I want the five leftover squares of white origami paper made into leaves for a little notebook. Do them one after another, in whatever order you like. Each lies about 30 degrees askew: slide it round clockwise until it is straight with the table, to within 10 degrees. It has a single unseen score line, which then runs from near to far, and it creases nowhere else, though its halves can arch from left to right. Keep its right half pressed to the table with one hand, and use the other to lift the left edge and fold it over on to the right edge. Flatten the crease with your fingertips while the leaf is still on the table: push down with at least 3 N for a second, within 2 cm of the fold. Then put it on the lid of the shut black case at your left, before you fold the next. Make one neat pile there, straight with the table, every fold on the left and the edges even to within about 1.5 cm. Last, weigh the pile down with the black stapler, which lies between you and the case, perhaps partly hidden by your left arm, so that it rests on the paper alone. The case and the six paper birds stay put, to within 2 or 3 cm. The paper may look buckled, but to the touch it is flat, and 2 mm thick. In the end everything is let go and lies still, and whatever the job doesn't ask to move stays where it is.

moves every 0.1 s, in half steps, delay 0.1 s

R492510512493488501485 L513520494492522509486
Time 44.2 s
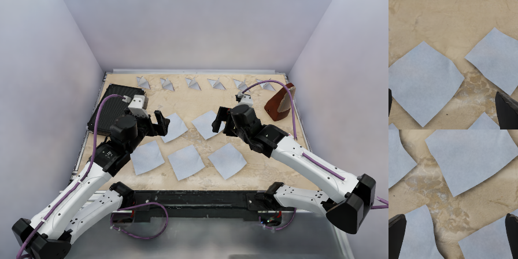C562 R531666346475561575594533505087 L465658347530533590595479476087

R483522523487476503485 L529542488484542522486
R492542555479474500463 L530566495474556531463
R498548581474474501472 L528572502469562537472
R500542601476474502460 L525570510466566537460
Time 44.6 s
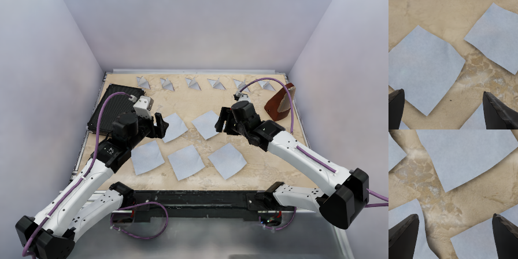C562 R532673348473568569595532506065 L466664346537541584593483467065

R499536606476474505471 L526558512468568536472
R497534603477472507460 L528552511468570533460
R498538599476472505475 L526548512469570532476
R501538597474474504489 L526550515470568529489
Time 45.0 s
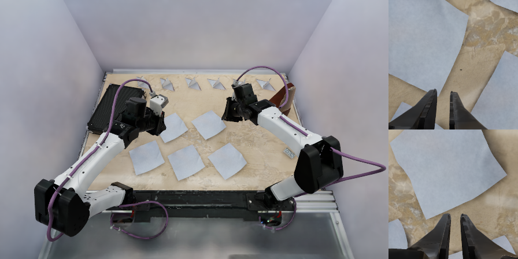C562 R535685367469580552594533506005 L469680349546569555582490444005

R503540592474476504500 L523550514468564527500
R502532582479480503500 L522540513474556522500
R503526571481482503500 L520530514479548518500
R502516554487486503500 L518518508484538512500
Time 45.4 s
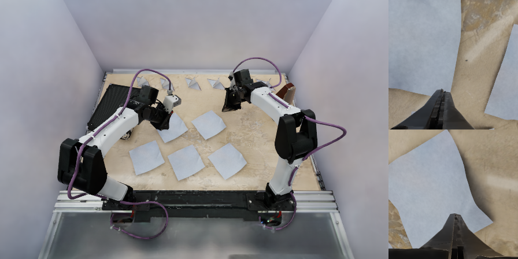C562 R536692383465585540594535508000 L471690353547583532568490427000

R499506545493488504500 L518508508488528508500
R500500524495492504500 L517498501493520501500
R498494510497492503500 L515490495496514498500
R497490503500494503500 L515486493497512497500
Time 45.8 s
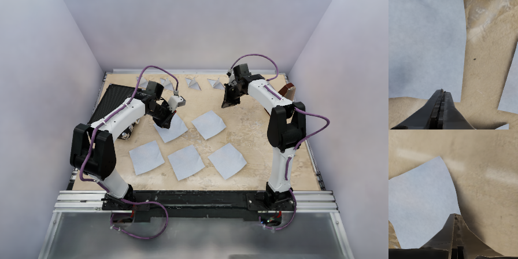C562 R537696391463587534593535510000 L472694356544588520559489420000

R497490503 L516484494499510496500
R498490504 L517484496499510496500
R498490504 L517484496499508496500
R498490504 L516486497499508496500
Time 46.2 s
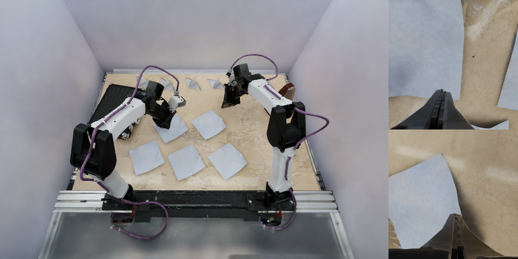C562 R537696391463587533593536511000 L472694356544588518557488419000

R500492506 L510492496
R500498503 L505500496
hold
hold
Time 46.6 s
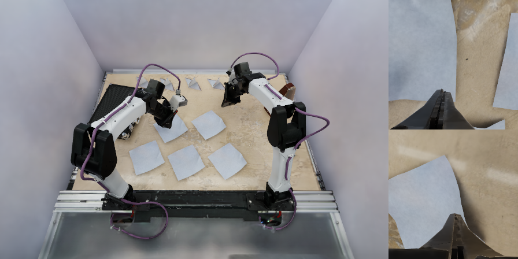C562 R536695392461586533592537512000 L474692355546587516554487417000

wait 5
L500514487493502504500
L501528473484508506500
L507554459474512509500
L511570451466516513500
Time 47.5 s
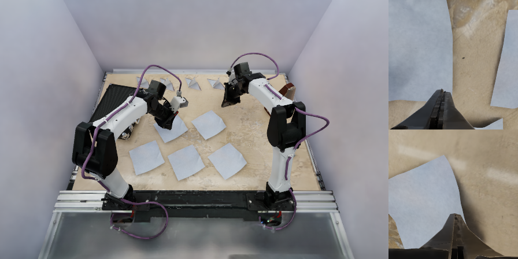C562 R536695392461586533592537512000 L474695353545588512553484417000

L514572451466518513500
L512564455468518512500
L512548471478514508500
L513538484484510506500
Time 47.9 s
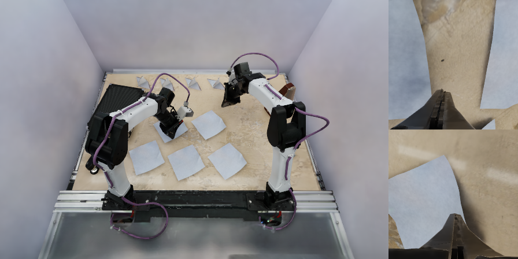C562 R536695392461586533592537512000 L476706347539592493547474416000

L506534489490506504500
L501534489493504501500
L496530490
L495528491
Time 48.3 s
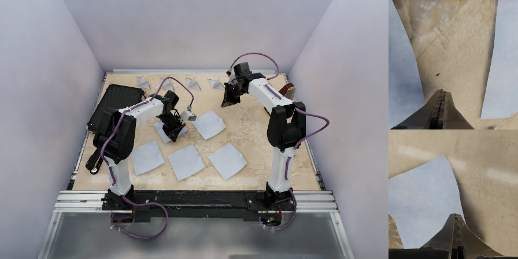C562 R536695392461586533592537512000 L478711346537592487545470416000

L494530490
L492532488
L491532487494500502500
L493530485494500502500
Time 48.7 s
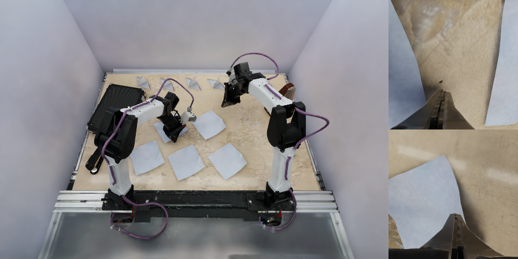C562 R536695392461586533592537512000 L478713346537592487544470415000

L491524484494500502500
L491520484
L491516487
L491516487
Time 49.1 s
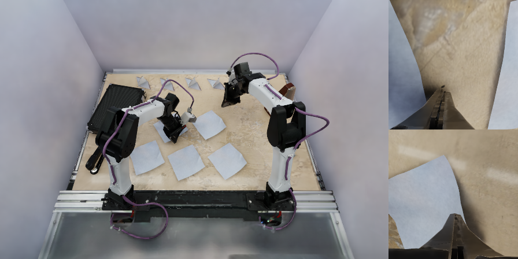C562 R536695392461586533592537512000 L478715346537592487544470416000

L491516487
L491516487
L491516487
L491516487
L491516484
L491516487
L491516487
L491516484
L491516487
L487516488
L484516490494502502500
L476516494494506502500
L469516498493508504500
L461514504493516504500
L454512511492522507500
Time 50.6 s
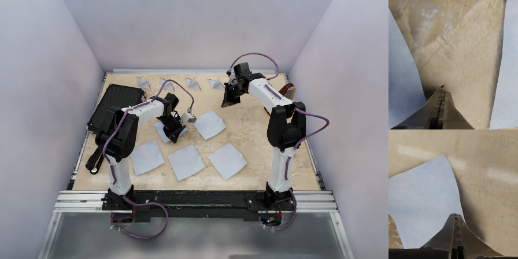C562 R537695391461586533592537512000 L478715346539591485541469414000

L444512524495528510500
L435510532498532513500
L432508540500536513500
L430506544503538513500
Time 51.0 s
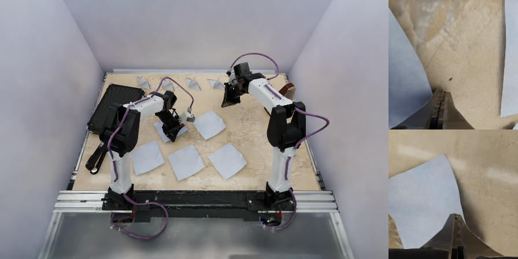C562 R537695391461586533592537512000 L475715348540589476529463412000

L433504548503540513500
L436502548503542513500
L438502548502542511500
L441500545502542511500
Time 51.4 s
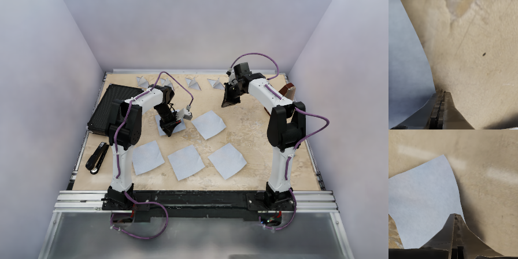C562 R537695391461586533592537512000 L470715355534589471514465407000

L448502550504538510500
L452504555505534509500
L460504548504526507500
L464504541504520507500
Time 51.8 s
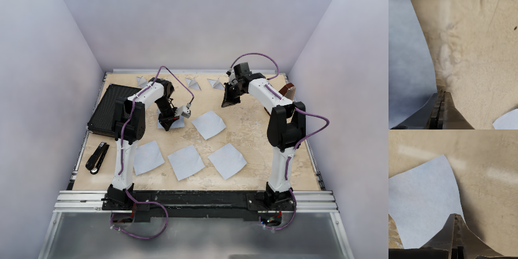C562 R537695391461586533592537512000 L467715363529590468498467406000

L468502525502514509500
L469498513502508509500
L469484495498504510500
L467470481495502510500
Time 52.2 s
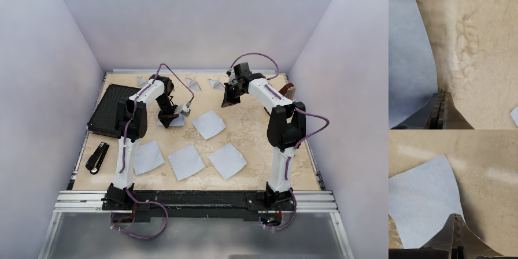C562 R537695391461586533592537512000 L466715366527590466493467406000

L473446484499492511500
L478422487500484513500
L477422501502458514500
L476424515502434517500
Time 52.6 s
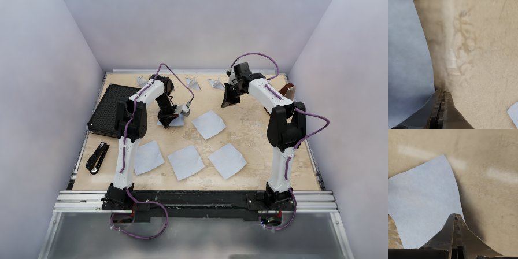C562 R537695391461586533592537512000 L466714365526590466495466406000

R477500501497502505500 L475432532504414517514
R453500501495504512500 L471442546504400517509
R419506498493504517500 L473448555507394518524
R388504496493500522500 L479446558509390516514
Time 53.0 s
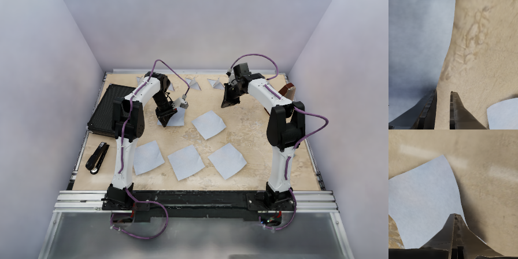C562 R535697391461587532592538509000 L463711368529592473531465412012

R363500494494498524500 L481444561509390516528
R354492499495496528500 L478444561510388518517
R358488504496498530500 L474444559510388518528
R362486505496498530500 L472446559511388519517
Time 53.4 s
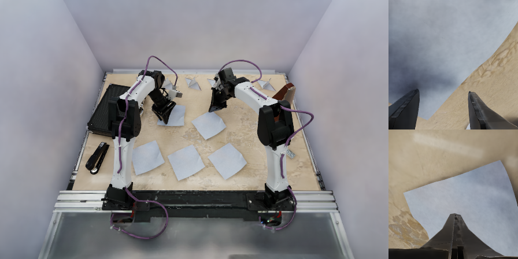C562 R520702388456586526590543508000 L463710373531594485566467433040

R371488503495498528500 L472448553510396518527
R371488500495498525500 L471454549509402516516
R384486500497498524500 L474458543507414515521
R397484499498498523500 L472458538507424515510
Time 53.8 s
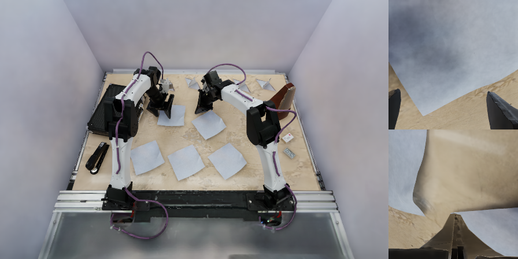C562 R500705387448582522585552508000 L461708380526597499593475475073

R419482501499498520500 L474458531510442512512
R434478506502498517500 L475456529512454511506
R455474509502498514500 L477456525512468508500
R468472509505498512500 L477456520514478507500
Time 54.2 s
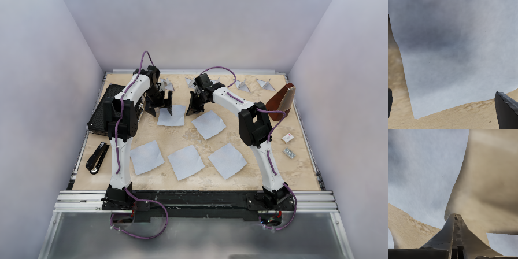C562 R490707386444580519582556507000 L460709383521598503598479498086

R475470508504498510500 L477454520512484505500
R478472505504498510500 L477454517512488505500
R478472505505496509500 L477454517512490505500
R478474505505496509500 L482456516512492505500
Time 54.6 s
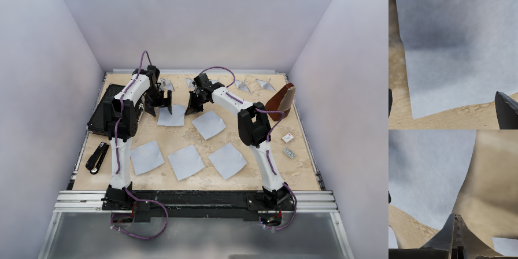C562 R489707387443580520582557506000 L460708383519598505598480503086

R480476504504496507500 L488464510511494504500
R486484502502498506500 L495480507507498502500
R492494499
R499504498 L501512502
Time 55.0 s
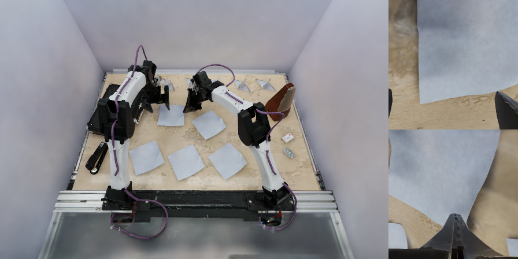C562 R487703388440577521579560509000 L457702385517598512598482505086

R502504499 L503514500
R503506500 L503514500
R503504500 L503514500
R503504500 L503514500
R503504500 L503514500
R503504500 L502512499
R503504500 L502512499
R503504500 L502512499
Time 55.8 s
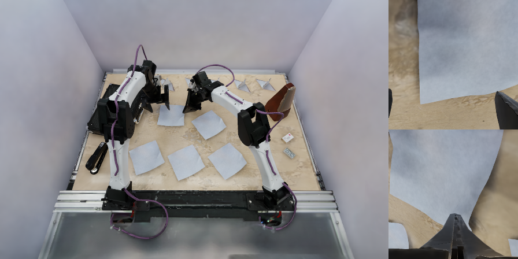C562 R486703387439577520579560509000 L457702386517598512598482505086

R503504500 L500512497
R503502500 L500508497
R502504499
R502502499
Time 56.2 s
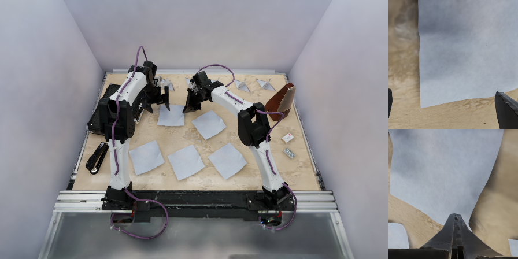C562 R486703388439577520579560509000 L457703386517598511598482505086

R502502499
R495516491497500503500 L504514489491504505500
R486528483495502507500 L507530481484510512500
R484544472492502507500 L512544487484512512500
R483544465490500506500 L520548493485514513500
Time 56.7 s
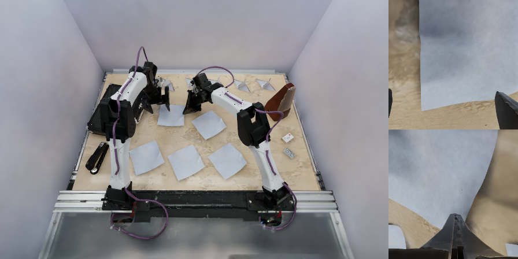C562 R487707386439577519579561507000 L457706386516598509599484505086

R479526476495498507500 L518538490489512509500
R481514490501498507500 L511526491495508507500
R487512498502498506500 L502516487497504505500
R495520497 L496516490
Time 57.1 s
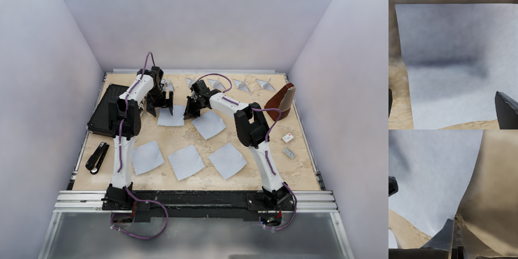C562 R485713383439577517579562504000 L460713385514599503599486502086

R499524490 L498516489
R505530488496500498500 L499514490497502503500
R507530486495500497500 L499510490
R511530485493500492500 L499510490
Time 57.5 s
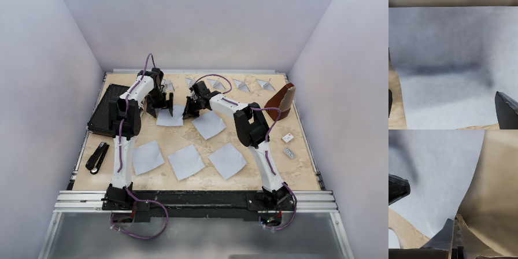C562 R484713383435574518575565506000 L460714384513599502599487502086

R514530485493500492500 L498510491
R514530485495500491500 L498510491
R514530485495500491500 L498510491
R515530487494502490500 L498510491
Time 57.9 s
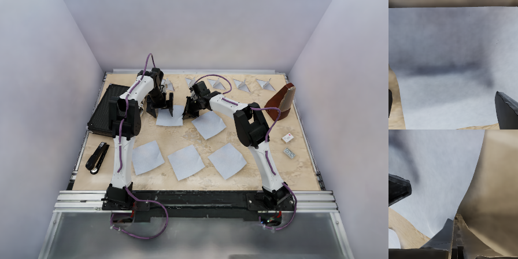C562 R483713383434573518575566507000 L460714384513599502599487502086

R515528487494502490500 L498510491
R515528484494502490500 L498510491
R514528485494502490500 L498510491
R515528487494502490500 L499510490
R515526487494502490500 L499510490
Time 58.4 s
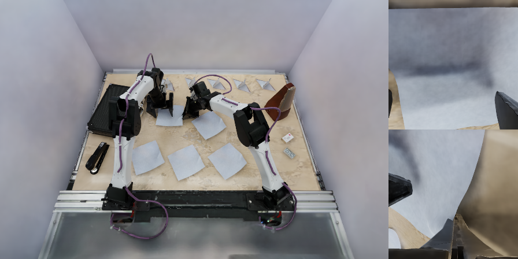C562 R483713383433572518574567507000 L460714384513599502599487502086

R515528487494502490500 L499510490
R515526487494502490500 L498510491
R515526487494502490500 L498510491
R515528487494502490500 L506504489
R515528487494500490500 L514500488497500503500
R515526487494500490500 L519500489
R515526487494502490500 L525500489
R514526485494502490500 L529498491
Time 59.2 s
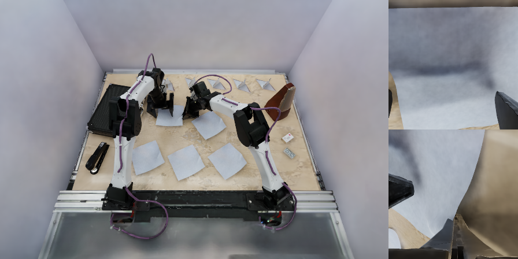C562 R483713383433572518574567507000 L461715384513599502599487501086

R514528485492500488500 L530498492
R515528487492502488500 L527496495499500496500
R515526487494502490500 L531494497498500489500
R515526487494502490500 L533488495497500479500
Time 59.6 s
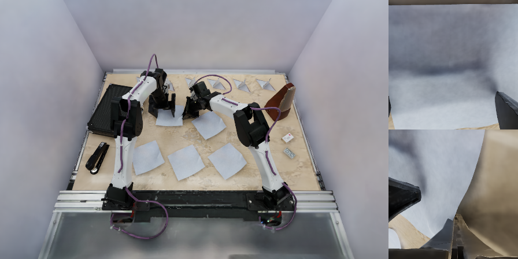C562 R483713383433572518574567507000 L462715384511599502599489500086

R514526485492500488500 L537484494498500470500
R515528487492500488500 L540476494497500460500
R515526487494502490500 L544468493498502452500
R514526485494502490500 L544460493499504443500
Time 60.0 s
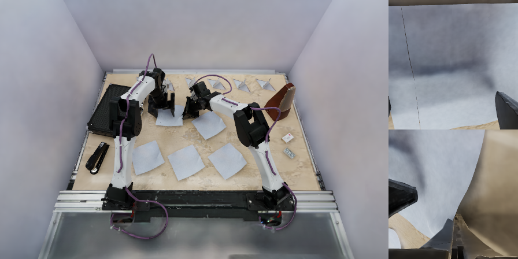C562 R483713383433572518574567507000 L462714384516599502599484502086

R515526487492502488500 L546450492500504436500
R515528487492500488500 L546442492502504432500
R515528487492500488500 L539436493502506432500
R514526485494500490500 L529438494503504436500
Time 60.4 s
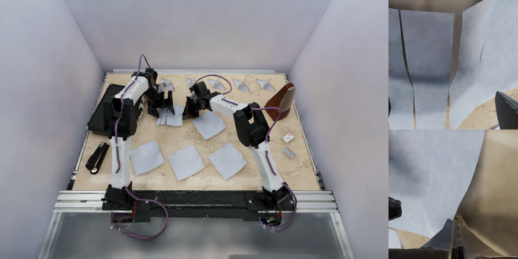C562 R483713383433572518574567507000 L465711383539592501592461504086

R515526487494502490500 L520436496504502441500
R515526487492502488500 L516444497505502456500
R515528487492500488500 L511448498506502471500
R515528487492500488500 L514450498508504482500
